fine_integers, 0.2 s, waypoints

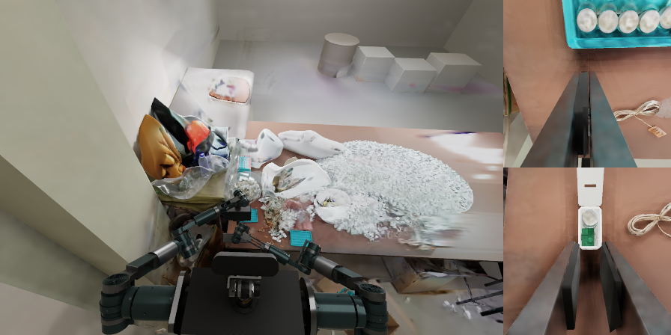R 428 62 17, 45 1 -89, 3 -100 0, 14. L 502 63 28, -12 0 -99, 3 -100 0, 0. Camera -123 -5 1278, 66 0 -75, 3 -100 3
42782,6197,1661,-30499,-489,-7307,1352,50170,6306,2818,31344,531,-1880,0

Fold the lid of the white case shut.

42890,6119,1658,-30506,-468,-7347,1050,48000,6333,3411,31327,466,-2091,0
